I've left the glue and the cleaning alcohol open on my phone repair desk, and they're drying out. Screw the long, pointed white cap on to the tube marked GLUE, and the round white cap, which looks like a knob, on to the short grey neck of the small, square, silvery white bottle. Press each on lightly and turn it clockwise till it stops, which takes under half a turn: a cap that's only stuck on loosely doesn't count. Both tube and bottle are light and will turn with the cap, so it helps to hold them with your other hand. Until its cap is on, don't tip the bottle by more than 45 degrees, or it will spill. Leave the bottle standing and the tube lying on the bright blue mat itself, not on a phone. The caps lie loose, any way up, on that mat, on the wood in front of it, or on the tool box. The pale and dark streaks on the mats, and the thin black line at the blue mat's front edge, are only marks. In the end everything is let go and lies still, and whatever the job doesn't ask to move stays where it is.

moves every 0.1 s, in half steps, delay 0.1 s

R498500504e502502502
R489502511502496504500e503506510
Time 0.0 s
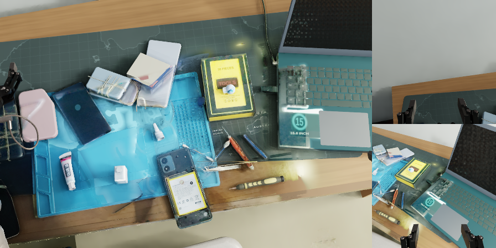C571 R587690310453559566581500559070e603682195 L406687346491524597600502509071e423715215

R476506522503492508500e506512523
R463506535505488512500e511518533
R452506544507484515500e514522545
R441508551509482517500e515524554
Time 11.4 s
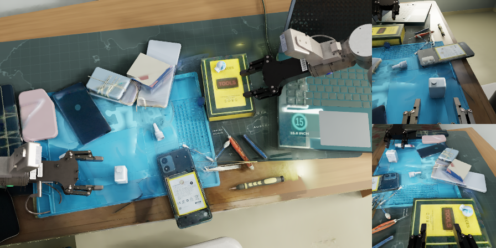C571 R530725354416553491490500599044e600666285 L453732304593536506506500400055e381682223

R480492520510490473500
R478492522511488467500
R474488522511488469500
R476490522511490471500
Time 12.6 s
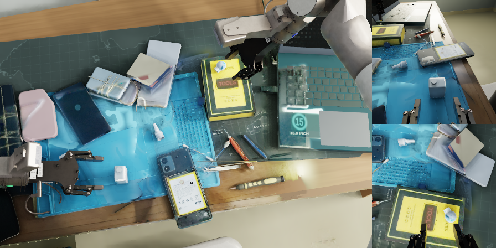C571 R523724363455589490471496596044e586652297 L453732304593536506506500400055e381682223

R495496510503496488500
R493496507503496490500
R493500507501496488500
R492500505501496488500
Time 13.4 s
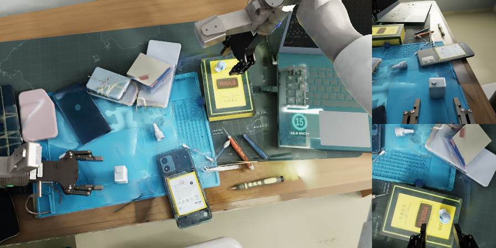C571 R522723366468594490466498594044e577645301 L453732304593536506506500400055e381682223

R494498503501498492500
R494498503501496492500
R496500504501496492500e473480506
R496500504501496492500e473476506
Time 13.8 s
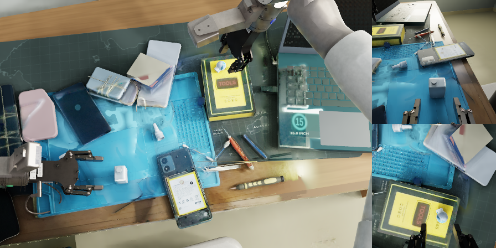C571 R520723366474596490464500593044e573643303 L453732304593536506506500400055e381682223

R499498508503496490500
R495496508503496492500
R494498505501496492500
R496500504501498492500
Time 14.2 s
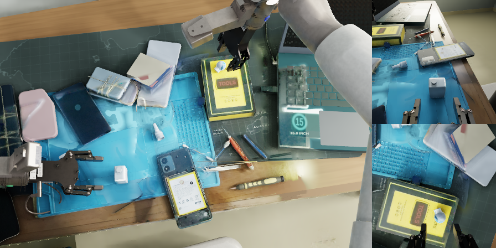C571 R520723368480597491462500592044e569640303 L453732304593536506506500400055e381682223

Re484488503
Re492488501
hold
hold
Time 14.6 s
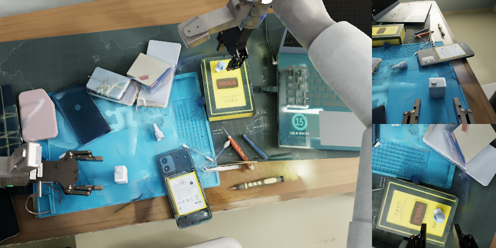C571 R520723368482598491461501592044e567639304 L453732304593536506506500400055e381682223

hold
hold
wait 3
R498508498
R498516498
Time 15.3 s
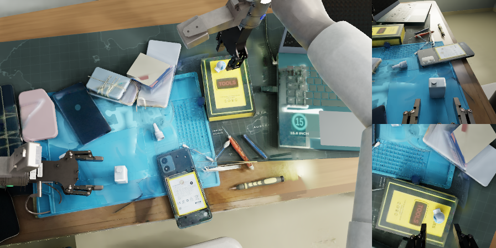C571 R520723368482598491461501592044e567639304 L453732304593536506506500400055e381682223

R496524496
R494530496
R496528496
R496524496e492496501
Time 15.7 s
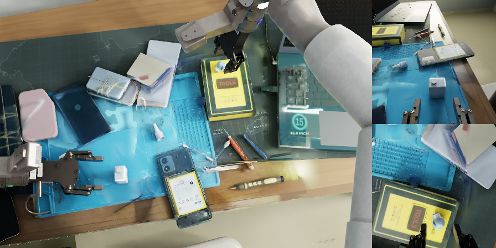C571 R519728368481598491461501592044e565641304 L453732304593536506506500400055e381682223

R498518498e492492501
R504512500
R502508500
R500508498
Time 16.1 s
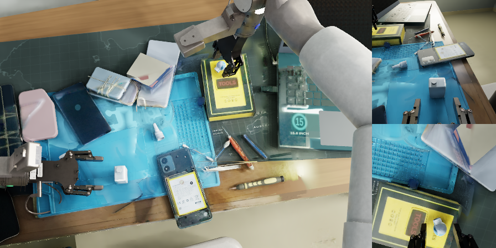C571 R518730368482598491461501592044e564641304 L453732304593536506506500400055e381682223

R500508498500500500492
R500506498500498500492
R500504498500498500484
R500504498500500500484
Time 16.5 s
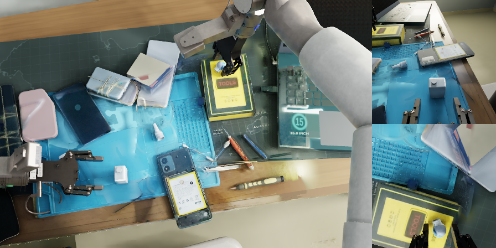C571 R518731368481598492461500592035e564641304 L453732304593536506506500400055e381682223

R502498498500500500484
R502490498500500500485
R505486492500514498487
R505486484500528496487
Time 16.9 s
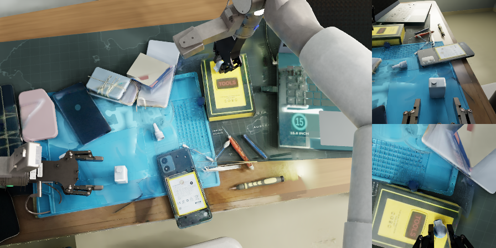C571 R518730367482598492464501593021e566640304 L453732304593536506506500400055e381682223

R504490478500532498492
R504492476500532500492
R506496474500534500492
R504496476500534500490
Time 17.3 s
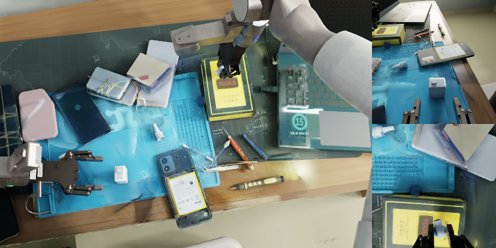C571 R519729363482598497486501599021e572636302 L453732304593536506506500400055e381682223

R500494476500532500490
R500494478502532500490
R499496484502520502490
R499496484500516502490
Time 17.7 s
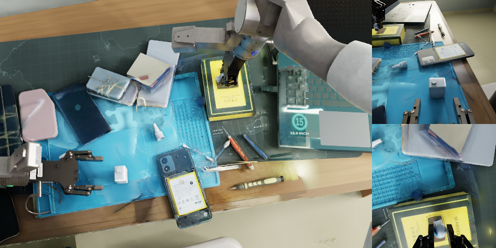C571 R519729359482598501509500600021e579635300 L453732304593536506506500400055e381682223

R501496486500522502490
R499498484500522502490
R501500484500520502490
R501500484500518502490
